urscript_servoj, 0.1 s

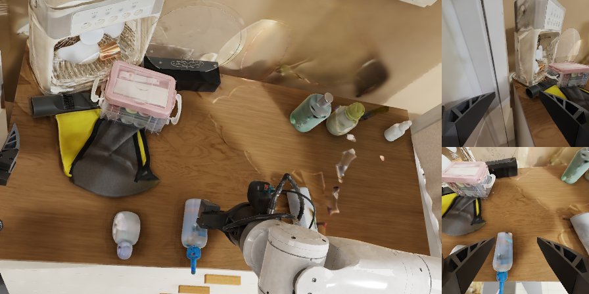R joints 5 -41 2 -136 155 2 -89, 361 -84 96, 54 4 -84, 0 -100 -5, 77. L joints 93 -82 -125 -127 6 48 -53, 463 330 99, 93 -21 -29, -23 -97 -3, 90. Camera 131 207 873, 39 -31 -87, 1 -94 34
servoj([0.0869, -0.7104, 0.0420, -2.3785, 2.7008, 0.0424, -1.5492]) # right
rq_move(37) # right
servoj([1.6282, -1.4225, -2.1801, -2.2085, 0.1118, 0.8420, -0.9332]) # left
rq_move(0) # left

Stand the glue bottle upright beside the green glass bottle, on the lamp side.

servoj([0.2480, -0.8984, -0.0895, -2.3820, 2.8395, -0.1575, -1.5623]) # right
rq_move(35) # right
